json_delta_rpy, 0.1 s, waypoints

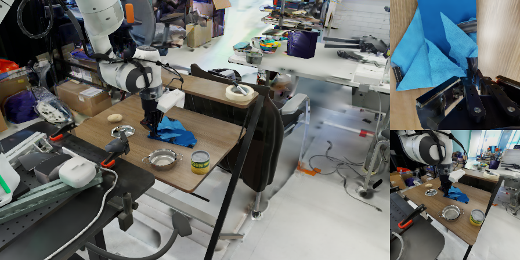R 563 -56 28, 1 2 -100, -98 -18 -1, 9. Camera -174 -803 705, 68 50 -54, 59 -81 0

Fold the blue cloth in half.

{"arm": {"position": {"x": 0.2, "y": -3.1, "z": -2.3}, "rotation": {"roll": -0.9, "pitch": 0.7, "yaw": -0.6}, "grip": 0.28}}
